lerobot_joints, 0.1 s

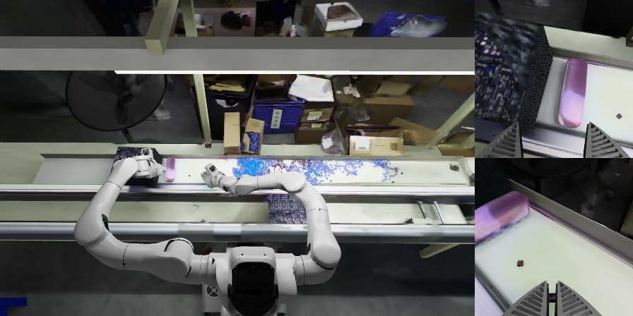R joints 15 -4 -122 -80 112 -2 -28, 610 243 56, 57 52 -64, 68 -73 0, 7. L joints -67 88 141 -103 -127 50 43, 552 471 186, 46 10 -88, 20 -98 -1, 71. Camera -174 41 1381, 56 0 -83, 0 -100 0
{"right_j1.pos": 15.4, "right_j2.pos": -3.7, "right_j3.pos": -121.8, "right_j4.pos": -79.8, "right_j5.pos": 111.8, "right_j6.pos": -1.9, "right_j7.pos": -28.2, "right_grip.pos": 6, "left_j1.pos": -67.0, "left_j2.pos": 87.8, "left_j3.pos": 140.5, "left_j4.pos": -102.7, "left_j5.pos": -127.3, "left_j6.pos": 49.6, "left_j7.pos": 42.5, "left_grip.pos": 59}

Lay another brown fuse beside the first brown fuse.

{"right_j1.pos": 10.3, "right_j2.pos": 7.0, "right_j3.pos": -121.6, "right_j4.pos": -64.9, "right_j5.pos": 109.2, "right_j6.pos": -2.0, "right_j7.pos": -21.7, "right_grip.pos": 3, "left_j1.pos": -67.0, "left_j2.pos": 87.8, "left_j3.pos": 140.5, "left_j4.pos": -102.7, "left_j5.pos": -127.3, "left_j6.pos": 49.6, "left_j7.pos": 42.5, "left_grip.pos": 60}
